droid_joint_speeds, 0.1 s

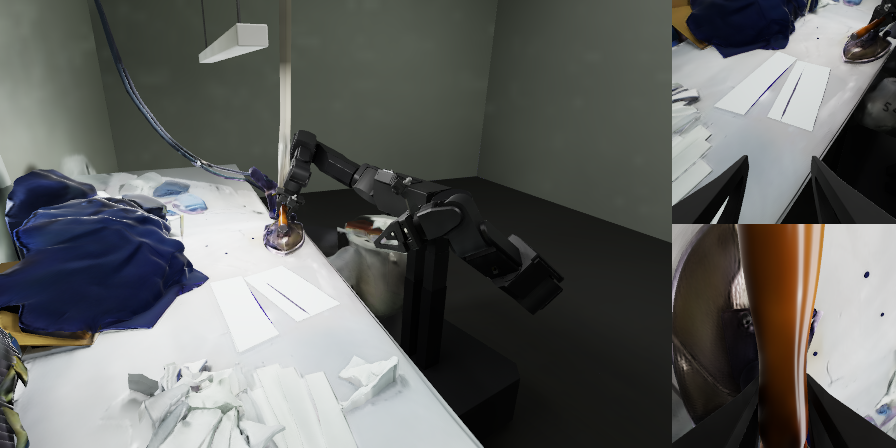R joints -134 63 124 -128 -83 3 82, 458 -285 103, 38 -18 -91, 82 -38 42, 30. L joints 69 -69 -31 82 120 -44 -87, 522 365 251, 38 -77 -51, -90 -44 0, 49. Torso joints 200. Base. Camera 1056 994 585, -51 -79 -34, -84 55 0

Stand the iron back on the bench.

[0.14, 0.04, -0.17, 0.00, 0.02, 0.02, 0.08, 1.00, 0.00, 0.00, 0.00, 0.00, 0.00, 0.00, 0.00, 0.50, 0.000, 0.000, 0.000, 0.00]
